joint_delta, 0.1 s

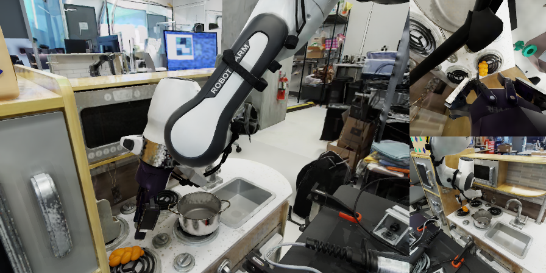R joints -20 58 32 -107 -35 163 -35, 615 204 109, 10 29 -95, -91 42 3, 58. Camera 206 381 489, 68 -64 -35, -68 -73 0

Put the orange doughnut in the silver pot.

R508521495520483521481499
